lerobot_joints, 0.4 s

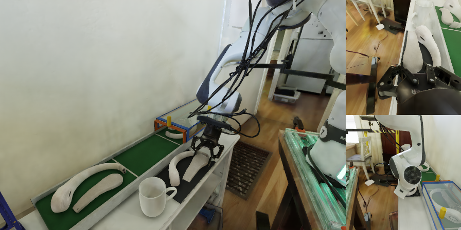R joints -58 51 34 -135 48 159 17, 412 -9 32, 16 67 -73, 99 -15 8, 63. Camera 318 571 514, 33 -85 -42, -93 -36 0
{"j1.pos": -58.2, "j2.pos": 50.7, "j3.pos": 33.9, "j4.pos": -135.4, "j5.pos": 48.5, "j6.pos": 158.9, "j7.pos": 17.5, "grip.pos": 72}

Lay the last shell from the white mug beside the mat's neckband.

{"j1.pos": -56.7, "j2.pos": 51.5, "j3.pos": 32.9, "j4.pos": -135.0, "j5.pos": 47.9, "j6.pos": 160.4, "j7.pos": 18.0, "grip.pos": 88}
